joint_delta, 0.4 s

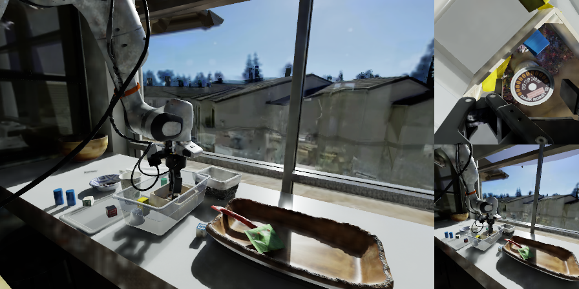R joints 0 24 2 -127 11 151 31, 542 35 73, -2 12 -99, 65 76 8, 68. Camera -13 -469 435, 84 49 -22, 50 -86 2

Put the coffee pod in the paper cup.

R500520502511502506499499
